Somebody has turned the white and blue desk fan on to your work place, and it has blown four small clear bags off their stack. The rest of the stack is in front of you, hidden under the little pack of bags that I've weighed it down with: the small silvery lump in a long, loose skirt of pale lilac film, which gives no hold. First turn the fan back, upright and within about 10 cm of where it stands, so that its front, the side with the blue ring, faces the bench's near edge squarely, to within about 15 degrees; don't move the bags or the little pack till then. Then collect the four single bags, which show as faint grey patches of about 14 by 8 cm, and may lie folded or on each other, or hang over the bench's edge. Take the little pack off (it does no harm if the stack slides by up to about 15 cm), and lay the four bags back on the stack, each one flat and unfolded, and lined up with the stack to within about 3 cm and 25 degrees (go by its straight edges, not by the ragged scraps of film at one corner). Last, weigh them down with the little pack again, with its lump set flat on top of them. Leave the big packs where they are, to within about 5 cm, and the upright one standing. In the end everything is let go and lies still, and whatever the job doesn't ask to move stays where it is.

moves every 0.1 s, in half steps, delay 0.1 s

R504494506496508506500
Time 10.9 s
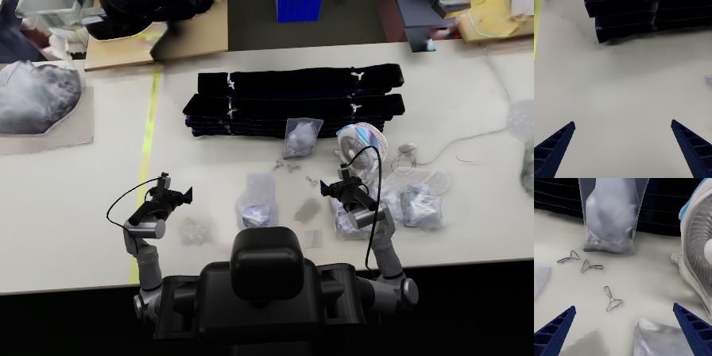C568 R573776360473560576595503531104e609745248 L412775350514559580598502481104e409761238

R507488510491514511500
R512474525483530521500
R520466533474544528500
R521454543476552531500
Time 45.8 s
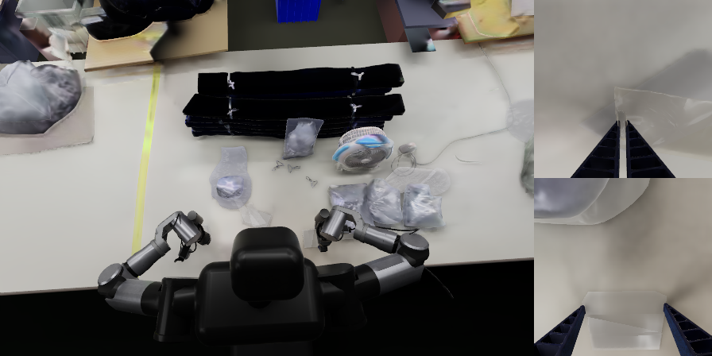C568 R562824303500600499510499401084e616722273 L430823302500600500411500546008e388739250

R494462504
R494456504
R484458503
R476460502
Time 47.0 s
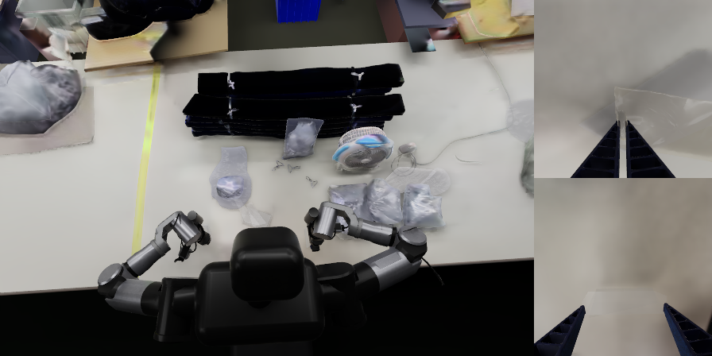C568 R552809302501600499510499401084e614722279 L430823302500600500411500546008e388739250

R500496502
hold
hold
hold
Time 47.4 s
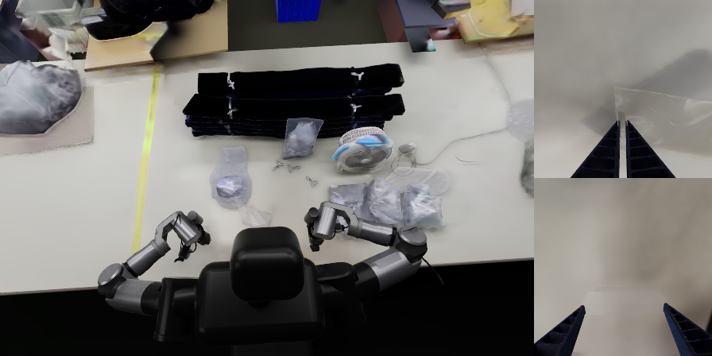C568 R551809302500600499510499401084e614722279 L430823302500600500411500546008e388739250

hold
hold
hold
hold
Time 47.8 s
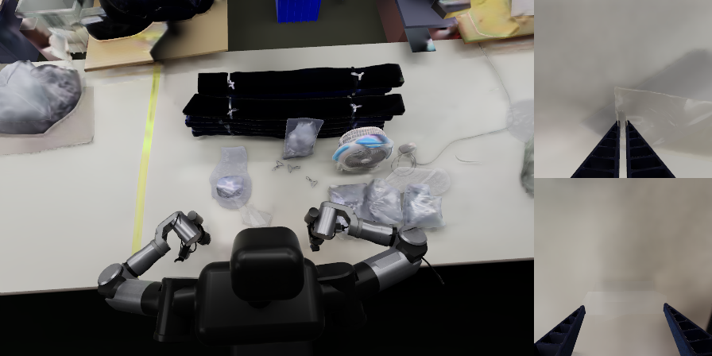C568 R552809302500600500510499401084e614722279 L430823302500600500411500546008e388739250

hold
hold
hold
hold
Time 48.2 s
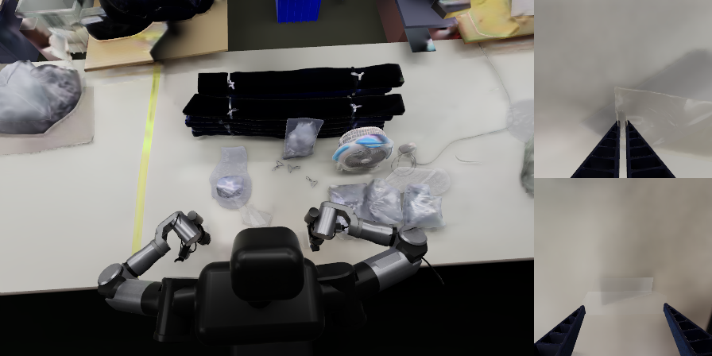C568 R552809302500600500510500401084e614722279 L430823302500600500411500546008e388739250

hold
hold
hold
hold
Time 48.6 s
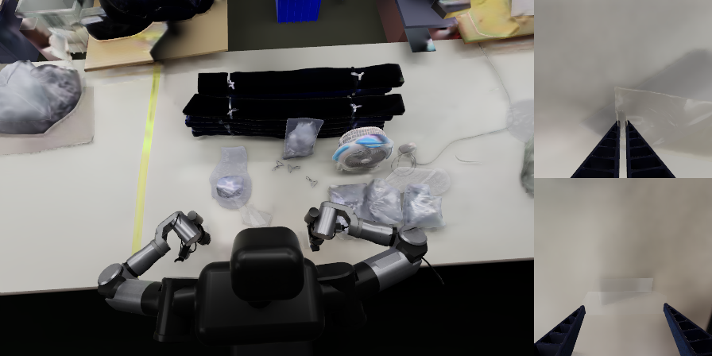C568 R552809302500600500510500401084e614721279 L430823302500600500411500546008e388739250

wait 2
R504500502502490500500
R508500504502480500500
R518502507500460500500
R525504510500446500500
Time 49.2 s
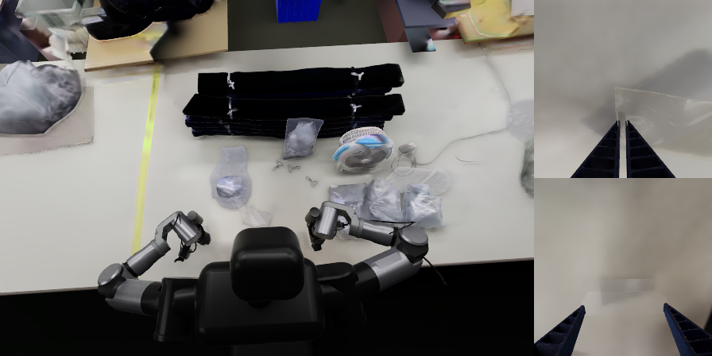C568 R553808303500600500528500404084e615720279 L430823302500600500411500546008e388739250

R527504516500446500500
R523504515500446498500
R519504517502448498500
R513504515500448500500
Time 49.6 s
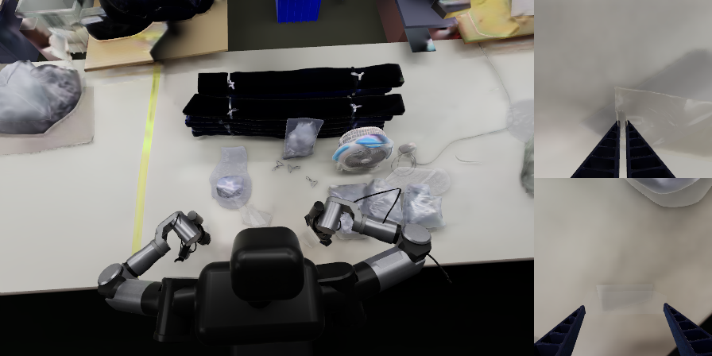C568 R557809306500600501565501424084e615717280 L430823302500600500411500546008e388739250

R511504517500448500500
R507504518500448498500
R503504520500446498500e489516511
R501504520500444500500e487518511
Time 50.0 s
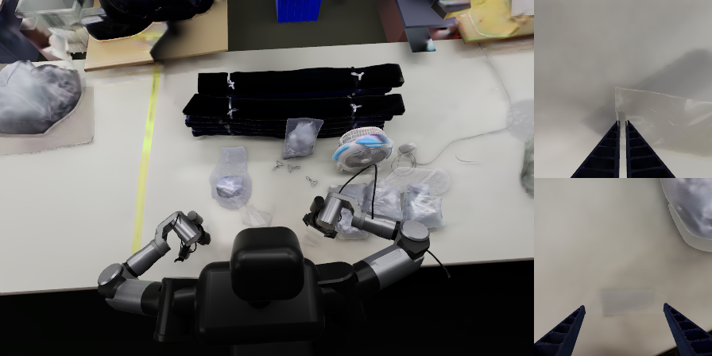C568 R559809310500600501591501458084e613717283 L430823302500600500411500546008e388739250

R497504520500442500500
R493504522500440498500
R483504521500438498500
R479504519498438500500
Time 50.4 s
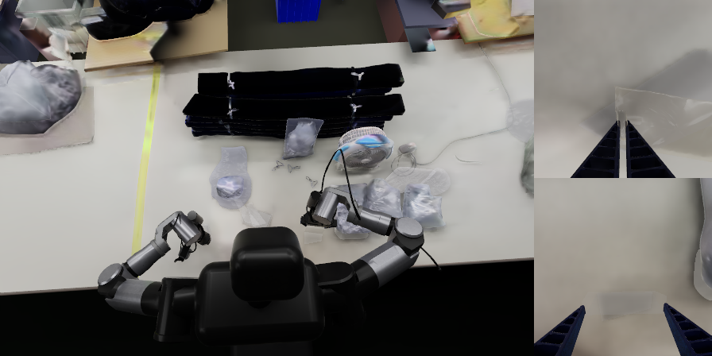C568 R558810314500600501600501497084e610719286 L430823302500600500411500546008e388739250

R473504518500436500500
R469504518500438498500
R457504515500434498500
R451502517500432498500
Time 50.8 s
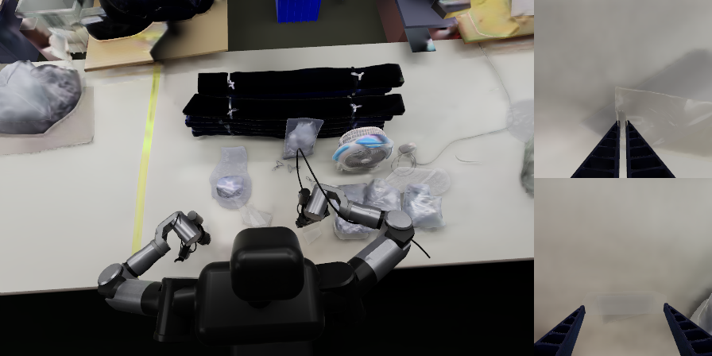C568 R550810318499600501587500550084e603722293 L430823302500600500411500546008e388739250

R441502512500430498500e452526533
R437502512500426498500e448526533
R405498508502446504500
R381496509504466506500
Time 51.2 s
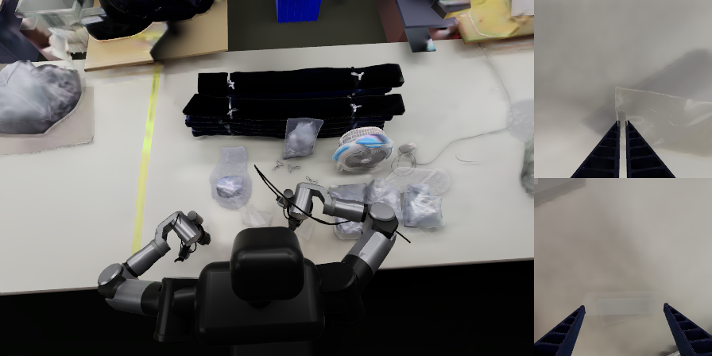C568 R535810321498600501553500585084e591727301 L430823302500600500411500546008e388739250

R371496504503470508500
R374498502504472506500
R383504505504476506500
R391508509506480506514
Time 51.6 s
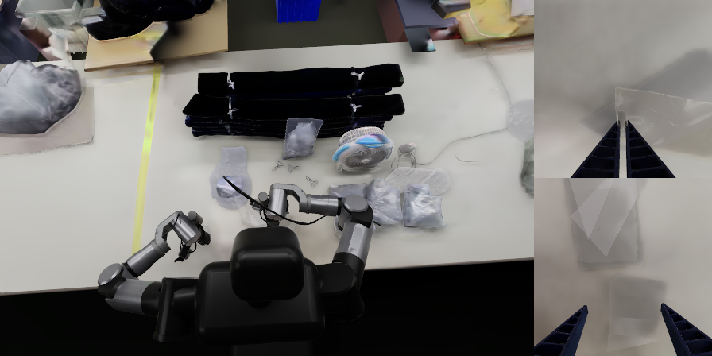C568 R508810321492600503534500594078e575730307 L430823302500600500411500546008e388739250

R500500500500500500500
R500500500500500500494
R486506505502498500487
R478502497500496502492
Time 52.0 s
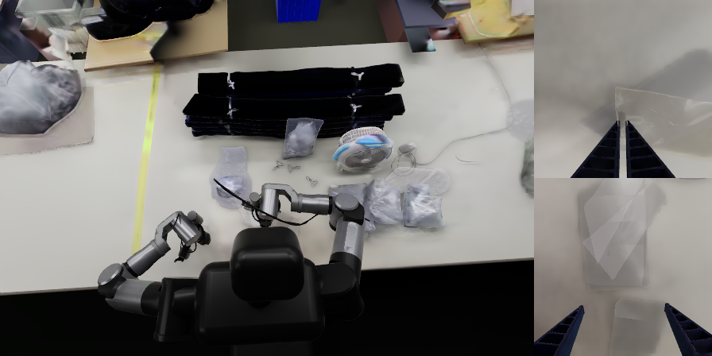C568 R502810322490599504531500595079e569731309 L430823302500600500411500546008e388739250

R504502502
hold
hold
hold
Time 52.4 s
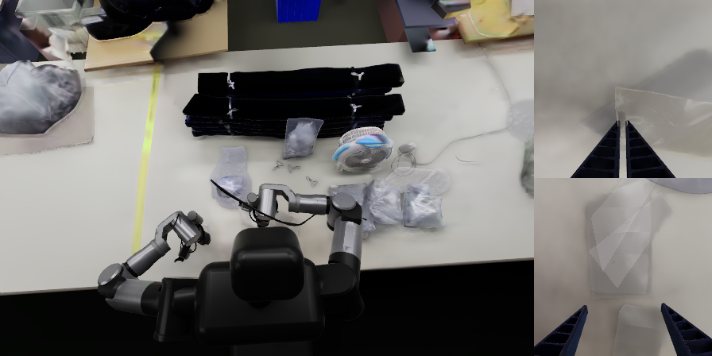C568 R502810322490599504531500595079e568731309 L430823302500600500411500546008e388739250

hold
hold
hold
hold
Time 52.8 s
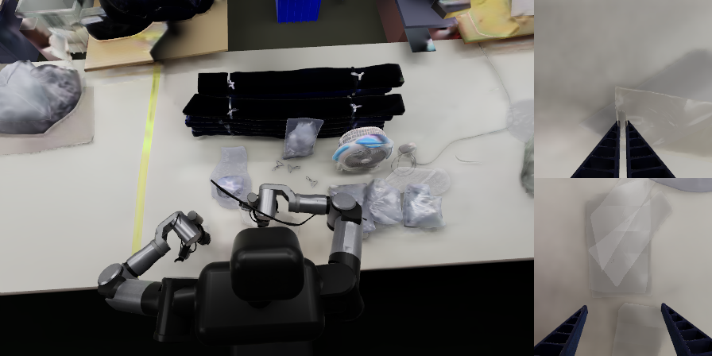C568 R503810322491599504531500595079e568731309 L430823302500600500411500546008e388739250

hold
hold
hold
hold
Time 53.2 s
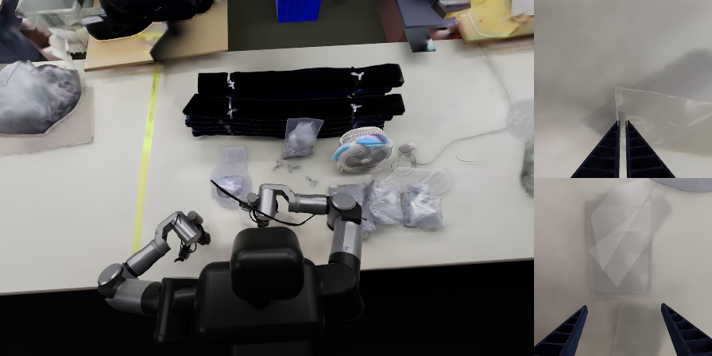C568 R503810322491599503531500595079e568731309 L430823302500600500411500546008e388739250

hold
hold
hold
hold
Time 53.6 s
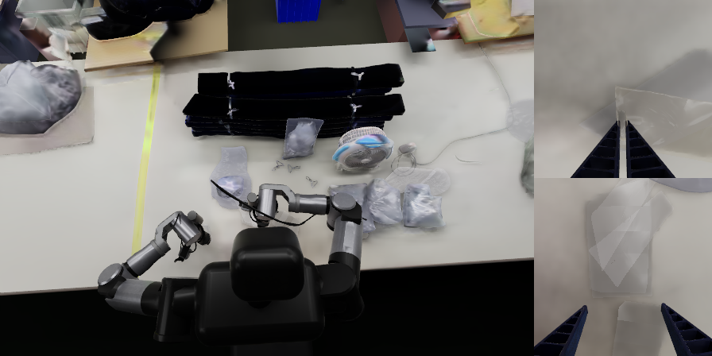C568 R503810322491599503531500595079e568731309 L430823302500600500411500546008e388739250

hold
hold
hold
hold
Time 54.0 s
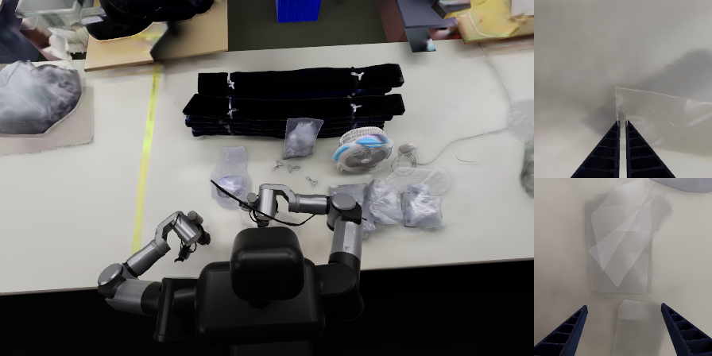C568 R503810322491599503531500595079e568731309 L430823302500600500411500546008e388739250

hold
hold
hold
hold
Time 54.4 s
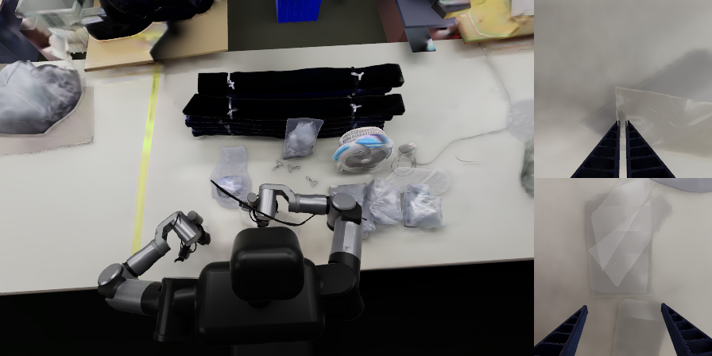C568 R503810322491599503531500595079e568731309 L430823302500600500411500546008e388739250

hold
hold
hold
hold
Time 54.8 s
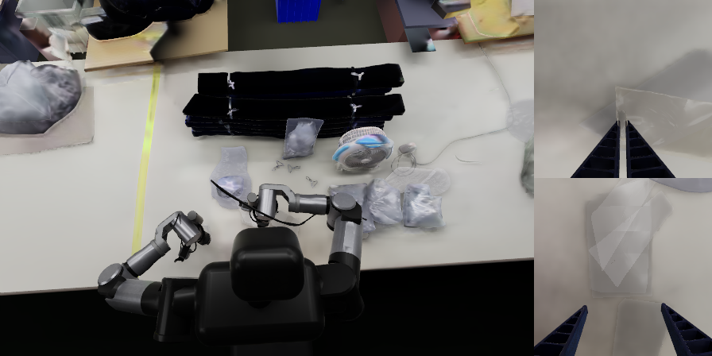C568 R503810322491599503531500595079e568731309 L430823302500600500411500546008e388739250

hold
R512506503500504498525
R524512506498508496525
R553524513495518490514
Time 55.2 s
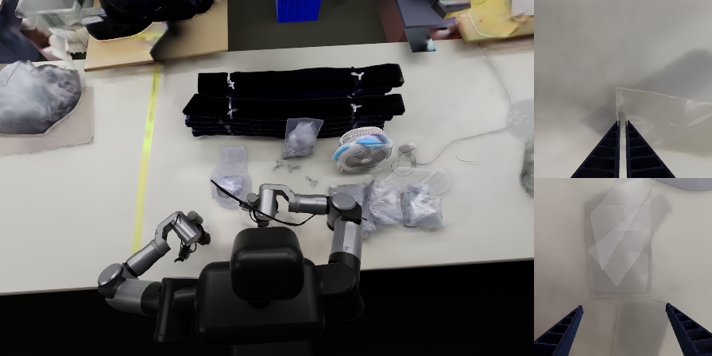C568 R504811323492600503533500594101e569732309 L430823302500600500411500546008e388739250

R573532519493524486500
R563544516495520488500
R543550511497514492500
R522542503498506496500
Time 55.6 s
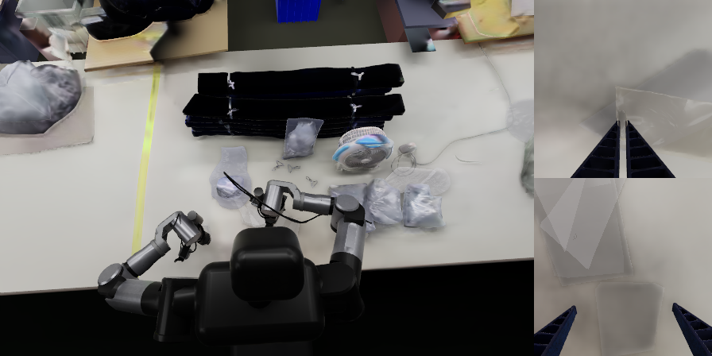C568 R516819326500600500546500589102e571733307 L430823302500600500411500546008e388739250

R506530500
R500520498
R502516500
R500510500
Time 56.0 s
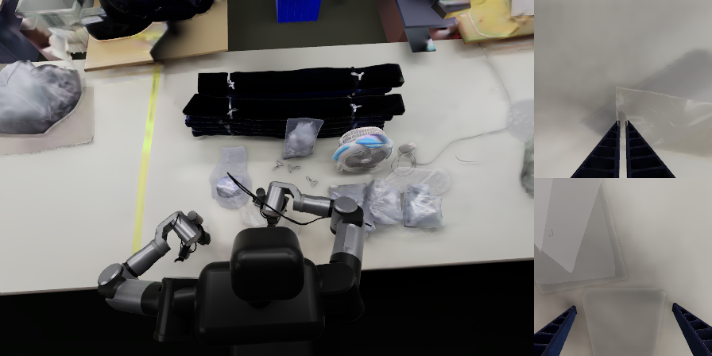C568 R517824326501600500546500589102e571735306 L430823302500600500411500546008e388739250

R500504498
hold
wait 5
R498502500500502500476
R498502500500502502476
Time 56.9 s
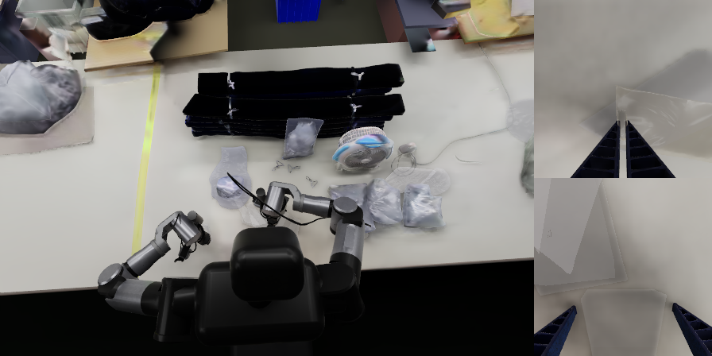C568 R517824326501600500546500589093e570735306 L430823302500600500411500546008e388739250

R500502502500500502486
R500502500500500500495
R500502500500502500495
R500502500500502500495
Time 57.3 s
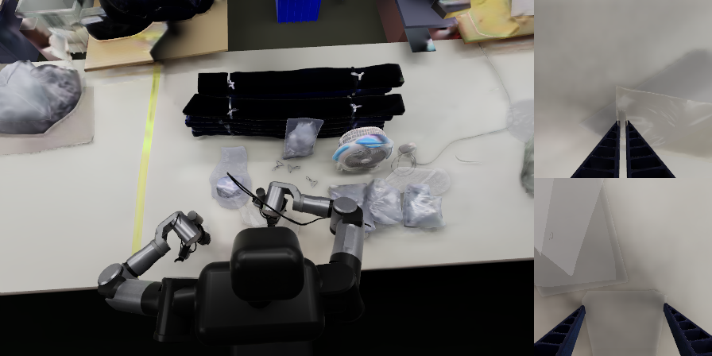C568 R517824326500600500546500589084e570735306 L430823302500600500411500546008e388739250

R500490500500500500505
R500478500
R486470503502500502500
R474472504502498504500
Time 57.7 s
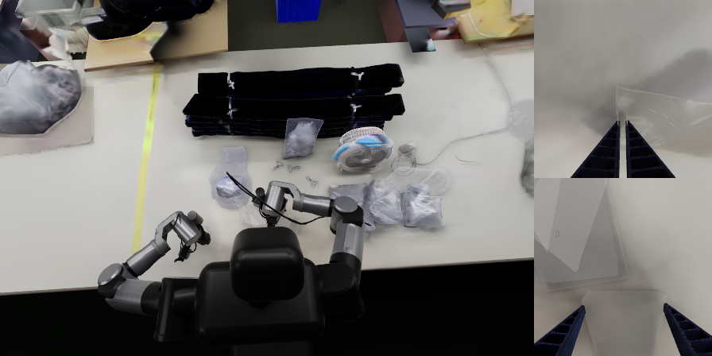C568 R516821326500600500546500589084e569734307 L430823302500600500411500546008e388739250

R450484503504492506500
R434494504503490508500
R428500503503490510500
R430500506503490510500
